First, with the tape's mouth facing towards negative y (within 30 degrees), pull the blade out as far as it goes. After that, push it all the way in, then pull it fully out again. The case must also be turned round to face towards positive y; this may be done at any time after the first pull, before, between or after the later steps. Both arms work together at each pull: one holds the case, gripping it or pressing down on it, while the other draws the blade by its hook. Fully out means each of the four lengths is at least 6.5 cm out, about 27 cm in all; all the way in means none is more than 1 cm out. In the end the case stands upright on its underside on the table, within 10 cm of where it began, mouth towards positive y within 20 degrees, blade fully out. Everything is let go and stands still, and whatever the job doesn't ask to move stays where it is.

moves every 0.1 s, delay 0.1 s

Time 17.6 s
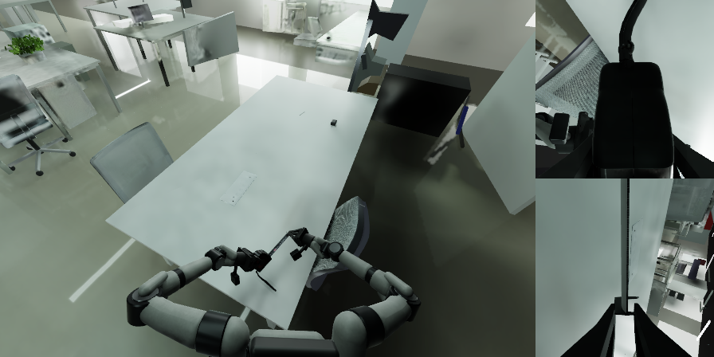C546 R533750399431544557458411518014e609694304 L495751362573564525440542568042e420671296

R520494521
R520494521
R523494524
R528492529e492508509
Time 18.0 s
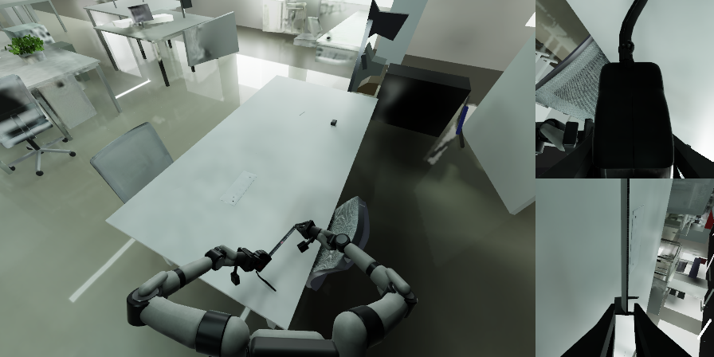C546 R542748407431544557458411518014e607695307 L495751362573564525440542568042e420671296

R519494521e494507507
R515495517
R513497514
R515496515
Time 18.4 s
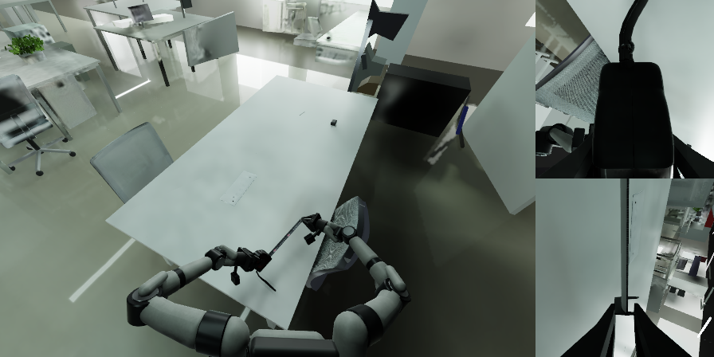C546 R549746414431544557458411518014e604697311 L495751362573564525440542568042e420671296

R511496512
R510497510
R508497508
R507498506
